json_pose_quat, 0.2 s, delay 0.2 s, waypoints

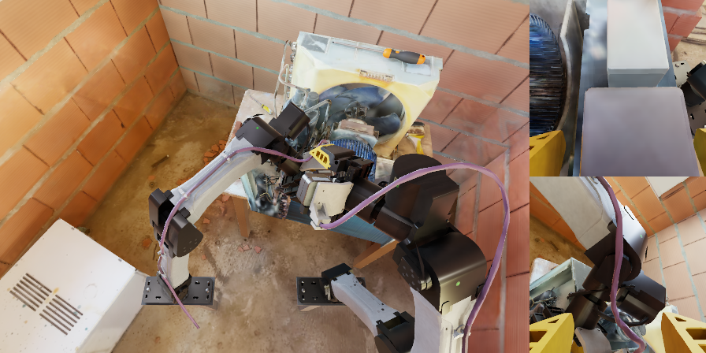R 147 -105 483, 67 67 -31, 58 -20 79, 52. L 225 -157 269, -24 -70 -67, -97 24 9, 78. Camera -100 -20 916, 47 -1 -88, 0 -100 1
{"right": {"position": [0.147, -0.105, 0.483], "rotation": [0.058, 0.512, 0.629, 0.582], "gripper": 0.052}, "left": {"position": [0.225, -0.157, 0.269], "rotation": [0.343, 0.577, -0.710, 0.215], "gripper": 0.078}}

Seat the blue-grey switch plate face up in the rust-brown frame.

{"right": {"position": [0.147, -0.105, 0.482], "rotation": [0.059, 0.512, 0.629, 0.582]}, "left": {"position": [0.224, -0.159, 0.278], "rotation": [0.338, 0.578, -0.704, 0.235]}}
